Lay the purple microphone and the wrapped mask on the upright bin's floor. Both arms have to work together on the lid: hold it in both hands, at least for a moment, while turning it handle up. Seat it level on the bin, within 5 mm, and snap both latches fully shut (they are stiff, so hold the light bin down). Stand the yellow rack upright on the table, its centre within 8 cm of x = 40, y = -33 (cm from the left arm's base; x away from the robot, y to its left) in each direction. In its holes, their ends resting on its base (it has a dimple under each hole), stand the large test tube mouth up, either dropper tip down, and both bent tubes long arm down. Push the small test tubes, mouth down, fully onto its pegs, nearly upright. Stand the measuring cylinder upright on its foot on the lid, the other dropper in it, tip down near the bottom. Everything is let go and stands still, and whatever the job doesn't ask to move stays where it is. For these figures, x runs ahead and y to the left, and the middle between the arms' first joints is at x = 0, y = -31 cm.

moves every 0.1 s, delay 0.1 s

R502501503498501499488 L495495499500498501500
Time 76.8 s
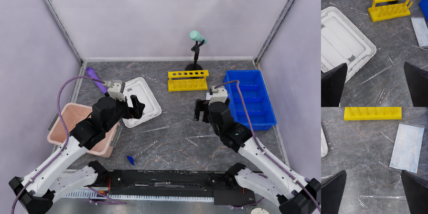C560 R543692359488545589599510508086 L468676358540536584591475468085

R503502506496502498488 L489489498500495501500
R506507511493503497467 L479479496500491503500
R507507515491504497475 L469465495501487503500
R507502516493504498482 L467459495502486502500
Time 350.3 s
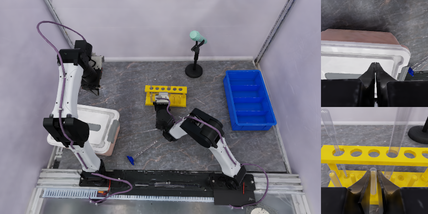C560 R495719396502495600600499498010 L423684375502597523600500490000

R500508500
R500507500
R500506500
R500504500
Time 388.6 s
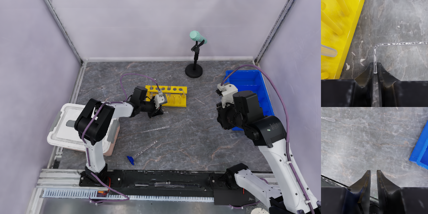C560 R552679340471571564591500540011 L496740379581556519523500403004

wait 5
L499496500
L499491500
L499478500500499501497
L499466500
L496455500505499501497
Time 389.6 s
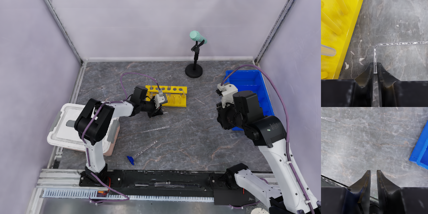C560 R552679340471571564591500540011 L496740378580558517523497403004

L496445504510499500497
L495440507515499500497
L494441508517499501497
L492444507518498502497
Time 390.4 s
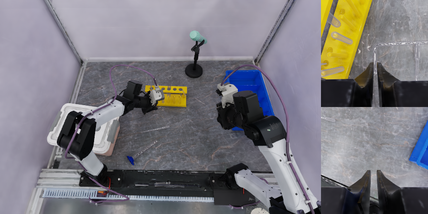C560 R552679340471571564591500540011 L489720376574561527524512404004

L488427505525498505497
L486417507529497507497
L484411508531496508497
L482411508531495509497
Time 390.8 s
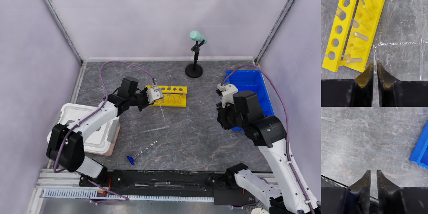C560 R552679340471571564591500540011 L485703376570560538523531408004

L480412509530495510497
L480414511529494511497
L480413512529493511497
L481413515529492510497
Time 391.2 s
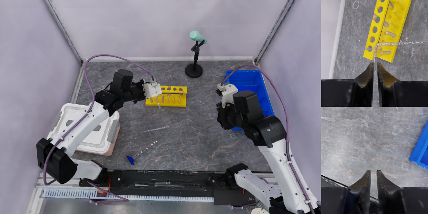C560 R552679340471571564591500540011 L481681378563555555521555420004

L481412516528491510497
L483412520528491509497
L485412523527490509497
L489421530526489510497
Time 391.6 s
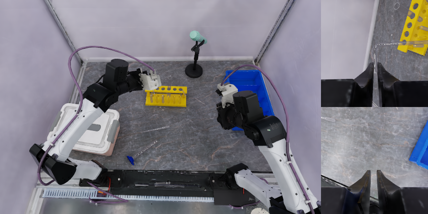C560 R552679340471571564591500540011 L477658382555546570518575436004

L492429534524488511497
L496436540524487511497
L499438543524486510497
L503450545524485509497
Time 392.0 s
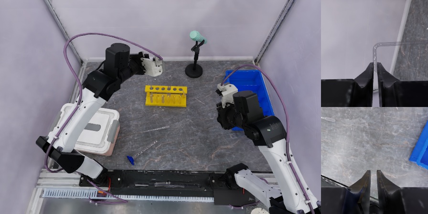C560 R552679340471571564591500540011 L477640392544537582513588454005

L507461546524485508497
L505469536521487504497
L507478532522487502497
L508482528523486500497
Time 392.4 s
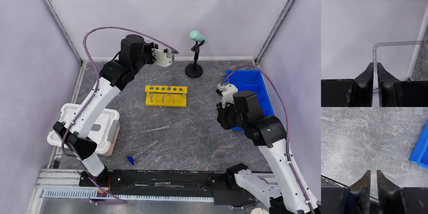C560 R552679340471571564591500540011 L481639406531532590503594465005

L507481522523488498497
L508498518521487499497
L507509514519487499497
L506513510519486498497
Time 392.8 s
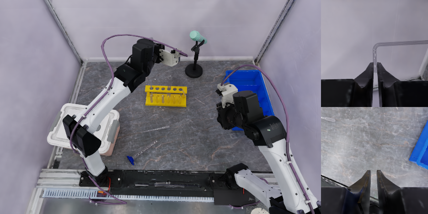C560 R552679340471571564591500540011 L484643412522522595499597477005

L505514504519487497497
L502514499519487496497
L499514495519487495497
L498512491517488494497
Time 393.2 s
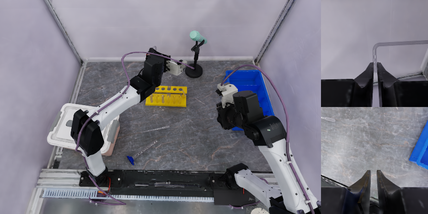C560 R552679340471571564591500540011 L487658413512516598493599484005

L497514488516490492497
L496514486514491492497
L495515483513493491497
L495517482512494491497
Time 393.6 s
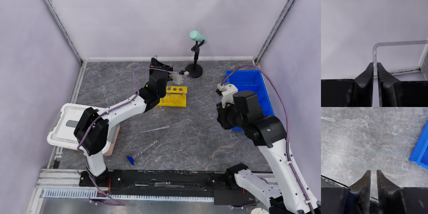C560 R552679340471571564591500540011 L488670410506510599491599490005

L495511484510496490497
L495510484510497490497
L495508484509497490497
L494511482509497490497
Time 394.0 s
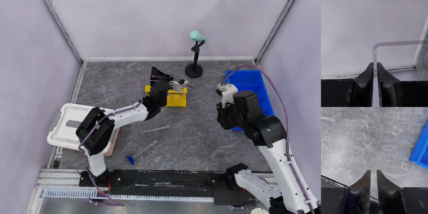C560 R552679340471571564591500540011 L487679406504508600491599492004

L495513481508497491497
L496505486508497491497
L496503488508497491497
L495500490508497491497
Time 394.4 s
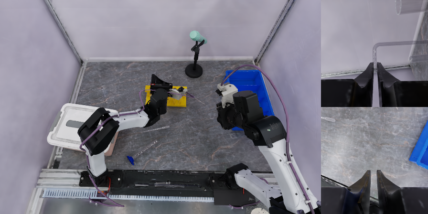C560 R552679340471571564591500540011 L487687402504507600491599493004

L495502490507498491497
L496503492506498492497
L496501494506498492497
L497498495506498492497
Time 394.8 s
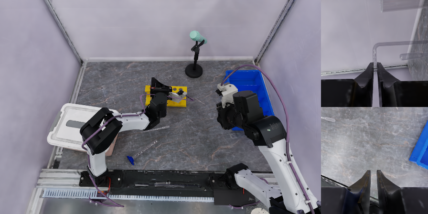C560 R552679340471571564591500540011 L487691400503506600492600494004

L496498495506498492497
L497497495506498493497
L497498495506498493497
L497498495506498493497
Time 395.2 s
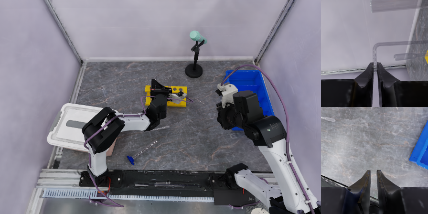C560 R552679340471571564591500540011 L487694400503505600493600495004

L497495495505498493497
L497493495505498493497
L497490496505498493497
L497490496505498493497
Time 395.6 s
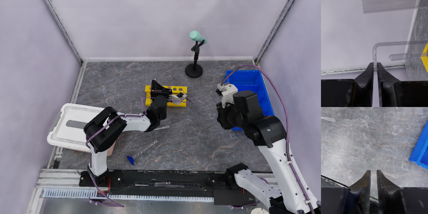C560 R552679340471571564591500540011 L487696400503505600493600495004

L497490496505498493497
L497490496505498493497
L497490496505499493497
L497492497504499494497
L498493498503499495497
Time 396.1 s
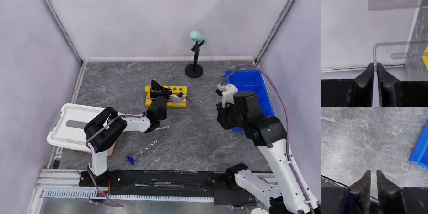C560 R552679340471571564591500540011 L486695399502503600495600497004

L499494499502500496497
L500495500
L500497500
L500498500
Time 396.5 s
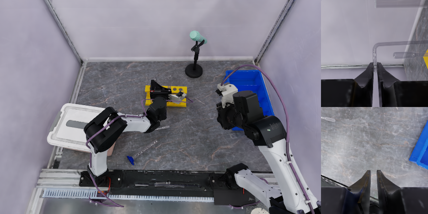C560 R552679340471571564591500540011 L486694399501501600499600499004

L500498500
L500498500
L500498500
L500498500
L500498500
L500497500
L500497500
L500498500
hold
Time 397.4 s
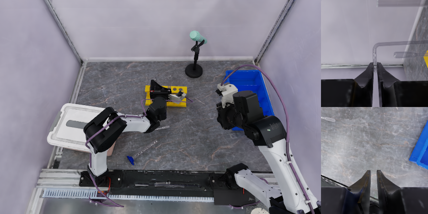C560 R552679340471571564591500540011 L486693399501501600500600499004

hold
hold
hold
hold
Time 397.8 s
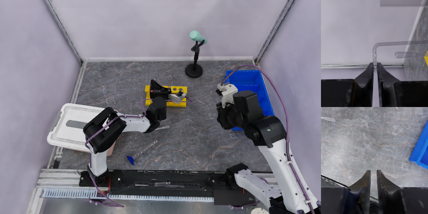C560 R552679340471571564591500540011 L486693399502501600500600499004

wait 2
L500502501
L501503501498500500497
L501506501496500500497
L502508501495500500497
L501508501497500499497
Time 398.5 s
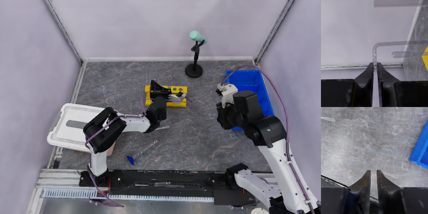C560 R552679340471571564591500540011 L486695399502503600498600497004

L501506501
L501504501
L501507501
L501509501
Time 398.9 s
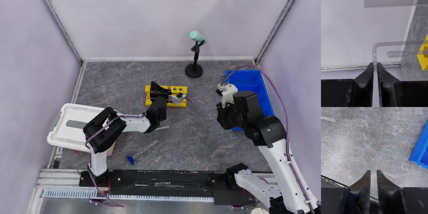C560 R552679340471571564591500540011 L486696399502506600498600495004

L501511501
L501514501
L501518501
L502521502
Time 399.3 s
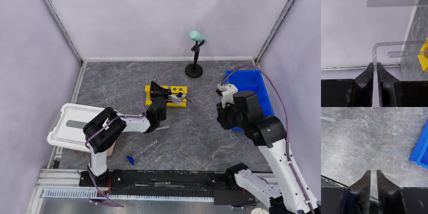C560 R552679340471571564591500540011 L486696399502504600499600496004

L501523502
L501522502
L501521501
L501520501
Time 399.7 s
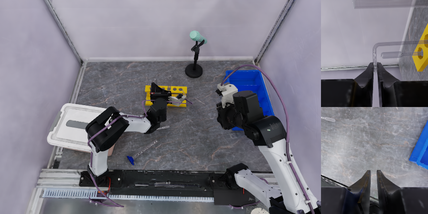C560 R552679340471571564591500540011 L486699399502505600499600495004

L501521501
L501522501
L501522501
L501521501
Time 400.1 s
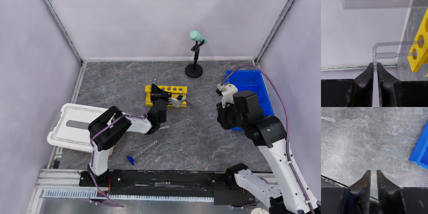C560 R552679340471571564591500540011 L486702399502505600499600495004

L500521501
L500520501
L500521501
L500521500
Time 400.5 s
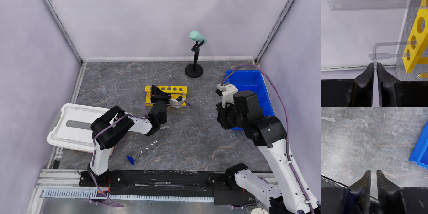C560 R552679340471571564591500540011 L486705399502505600499600495004

L500521500
L500521500
L500521501
L500521501
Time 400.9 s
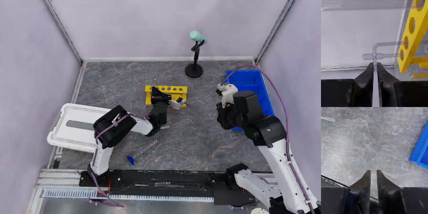C560 R552679340471571564591500540011 L486708399502505600499600495004

L500521500
L500521500
L499520500
L499520500
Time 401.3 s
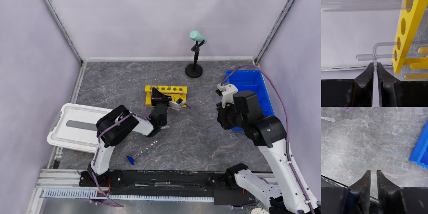C560 R552679340471571564591500540011 L486711399502505600499600495004

L499517500
L500515500
L499513500
L499512500
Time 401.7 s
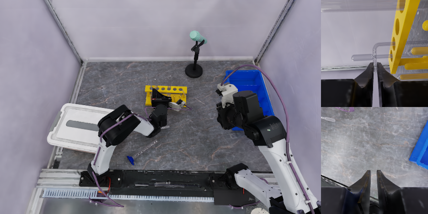C560 R552679340471571564591500540011 L486712399502505600499600495004

L499513500
L500513500
L500512500
L499507500
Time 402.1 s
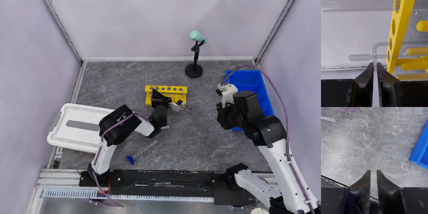C560 R552679340471571564591500540011 L486714399502505600499600495004

hold
L500498500
hold
hold
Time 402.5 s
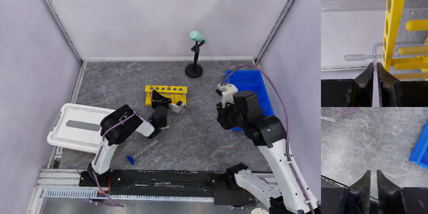C560 R552679340471571564591500540011 L486716399502505600499600495004

hold
L500499500499499500509
hold
hold
hold
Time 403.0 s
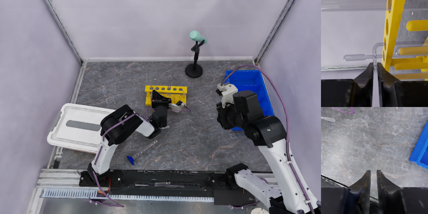C560 R552679340471571564591500540011 L486716399502505600500600495005

hold
L500498501500500501514
L500497501
L500496501
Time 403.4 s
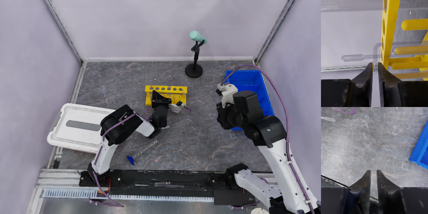C560 R552679340471571564591500540011 L486717399502506600499600494012

L500496501501500500491
L500496501501500500490
L500496501501500500493
L500496501
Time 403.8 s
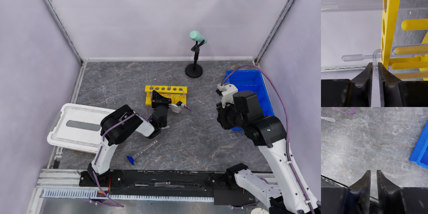C560 R552679340471571564591500540011 L486717399502506600499600494007

L501496500
L501496500
L501496500
L500496501
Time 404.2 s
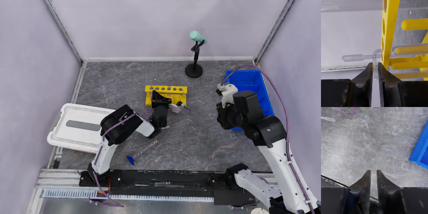C560 R552679340471571564591500540011 L486717399502506600498600494007

L500497501
L500496500
L501497500
L501497500501500499505
L500497500501500499505
L500497500
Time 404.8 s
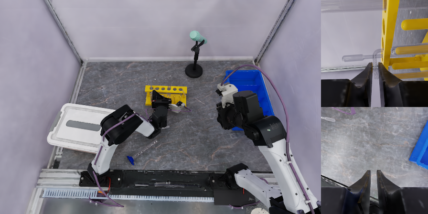C560 R552679340471571564591500540011 L486716399502506600498600494010

L500497500
L500498500
hold
L500499496
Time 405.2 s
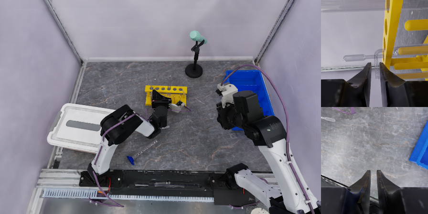C560 R552679340471571564591500540011 L486716399502506600499600494011

L500500492
L500499483
L499501474
L498497469
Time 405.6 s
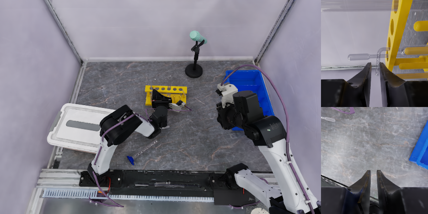C560 R552679340471571564591500540011 L487714398502504600501600496011

L496493469498499502500
L494486475496499502500
L493484479495500502500
L493494481491502504505
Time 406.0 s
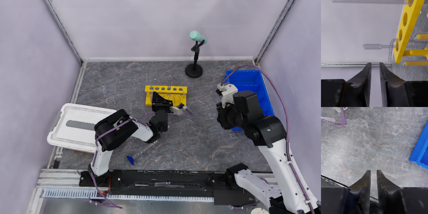C560 R552679340471571564591500540011 L488706390504502600503600498011

L494507482487504505505
L496519479482506506509
L498525475478508506506
L499528471474509504509
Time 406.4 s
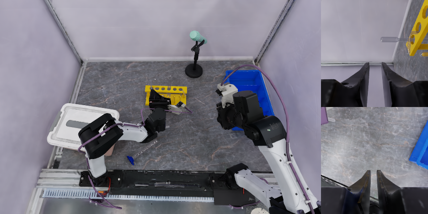C560 R552679340471571564591500540011 L486697386506506600506600494019

L499531468471510504506
L498537466468509504509
L497540466466508505505
L498539465466506504508
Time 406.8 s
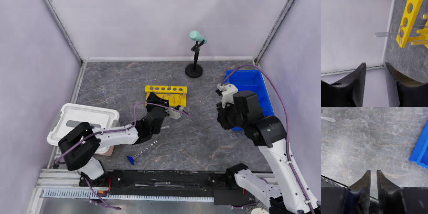C560 R552679340471571564591500540011 L486696378515524596508596475029

L498537464466504504505
L496537463466501503508
L494537462465500504505
L492536462465497504506
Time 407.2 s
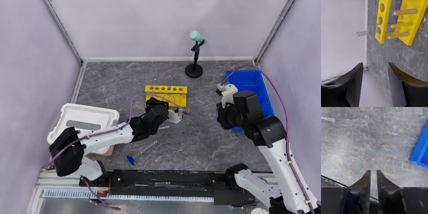C560 R552679340471571564591500540011 L487699371521547586508587451038

L490535461466496505500
L489534460466494505500
L489536459466493506500
L488538459465491508500
